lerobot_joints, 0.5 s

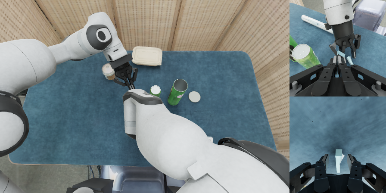R joints 33 25 6 -131 117 170 -5, 426 63 28, 24 45 -86, -89 46 -1, 40. L joints 29 42 -43 -92 -7 93 88, 527 78 185, -58 -44 -68, -58 81 -2, 2. Camera 224 -10 854, 37 3 -93, 9 -100 0
{"right_j1.pos": 32.9, "right_j2.pos": 24.9, "right_j3.pos": 6.5, "right_j4.pos": -131.4, "right_j5.pos": 116.9, "right_j6.pos": 169.5, "right_j7.pos": -4.6, "right_grip.pos": 47, "left_j1.pos": 29.4, "left_j2.pos": 42.4, "left_j3.pos": -43.4, "left_j4.pos": -91.9, "left_j5.pos": -7.1, "left_j6.pos": 92.6, "left_j7.pos": 88.0, "left_grip.pos": 2}

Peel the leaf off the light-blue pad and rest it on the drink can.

{"right_j1.pos": 30.0, "right_j2.pos": 9.0, "right_j3.pos": 9.6, "right_j4.pos": -142.8, "right_j5.pos": 97.5, "right_j6.pos": 169.8, "right_j7.pos": 17.7, "right_grip.pos": 47, "left_j1.pos": 30.1, "left_j2.pos": 32.8, "left_j3.pos": -44.4, "left_j4.pos": -103.4, "left_j5.pos": -20.5, "left_j6.pos": 109.4, "left_j7.pos": 75.1, "left_grip.pos": 0}
